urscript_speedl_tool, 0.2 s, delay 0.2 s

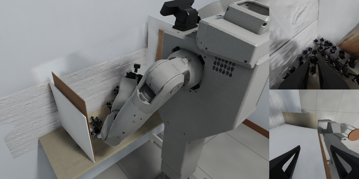R 338 556 1195, -2 100 -1, 64 0 -77, 90. L 23 797 1308, 23 52 82, 96 3 -29, 22. Camera 965, 0 56 83, 100 0 0

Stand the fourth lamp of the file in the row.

speedl(in_tool([0.000, 0.000, 0.000, 0.00, 0.00, 0.00]), a=5) # right
rq_move(2) # right
speedl(in_tool([-0.063, -0.027, -0.117, 0.51, -0.06, -0.37]), a=5) # left
rq_move(233) # left
